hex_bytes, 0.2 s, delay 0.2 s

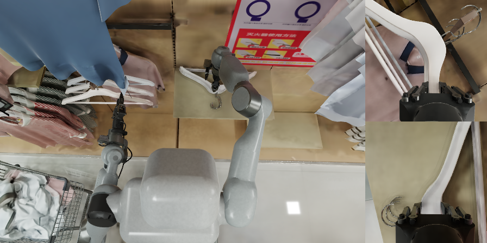R 171 1257 659, 0 100 0, 20 -1 98, 45. L -299 1034 505, 0 -1 100, 52 -86 -1, 24. Camera 1312, -1 94 34, 100 1 0

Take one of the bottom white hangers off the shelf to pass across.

7FB7FF7FF8027F17FCFF27E47D3802800800800FFF
